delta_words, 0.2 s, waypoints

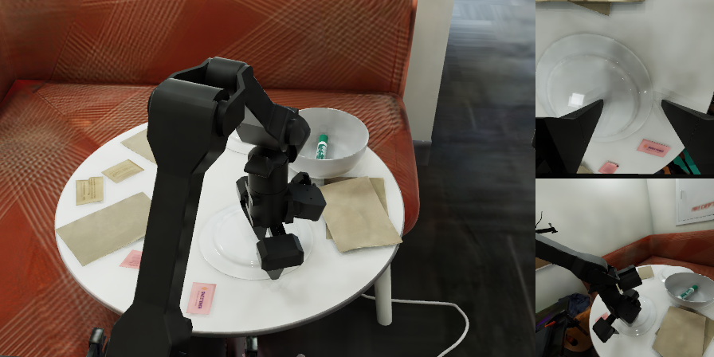R -1 767 791, 0 100 2, 24 2 -97, 86. Camera 790, 0 62 79, 100 0 0

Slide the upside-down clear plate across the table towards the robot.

R right 7 down 2 near 16 tipnear 1 open 1
